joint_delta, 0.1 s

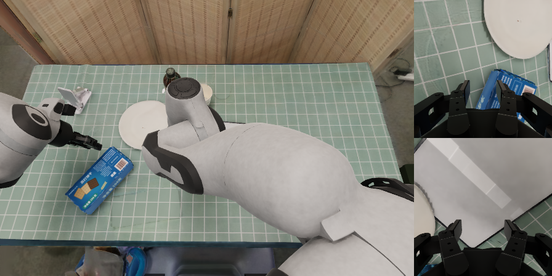R joints 19 24 11 -121 4 142 28, 483 48 79, -10 8 -99, -73 -69 2, 61. L joints 7 19 11 -129 -35 137 13, 506 357 82, 4 -34 -94, -22 -92 33, 39. Camera 224 -33 853, 37 1 -93, 0 -100 -2

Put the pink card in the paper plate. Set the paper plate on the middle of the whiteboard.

R473446478408498545481501 L501594492650480409401492
